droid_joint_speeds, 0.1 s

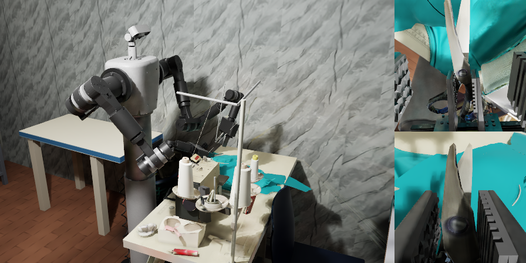R joints -53 97 147 80 -36 -61 -77, 380 173 158, 61 67 -43, 74 -68 0, 18. L joints -112 -111 106 -103 -10 138 -74, 432 225 217, -25 -24 -94, 68 -73 1, 48. Camera 953 -1610 984, -33 88 -34, 94 35 0

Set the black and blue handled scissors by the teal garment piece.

[0.00, 0.00, 0.00, 0.00, 0.00, 0.00, 0.00, 0.99, 0.00, 0.00, 0.00, 0.00, 0.00, 0.00, 0.00, 0.40]
